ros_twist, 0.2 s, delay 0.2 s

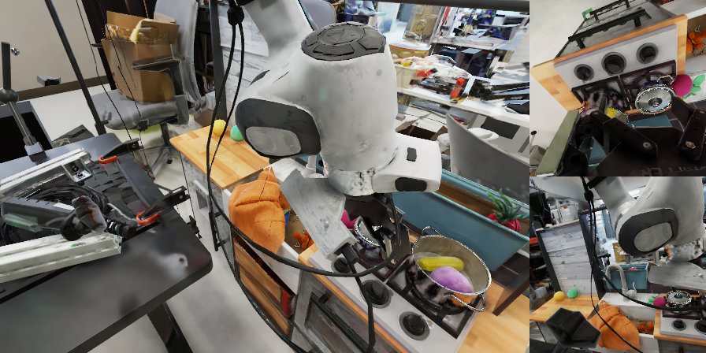R 574 -418 272, 36 -10 -93, 29 96 0, 89. Camera 238 -545 633, 50 63 -60, 79 -62 1

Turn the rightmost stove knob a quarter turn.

twist: {linear: {x: -0.002, y: -0.001, z: 0.000}, angular: {x: 0.01, y: 0.00, z: -0.01}}
gripper: {position: 0.089}
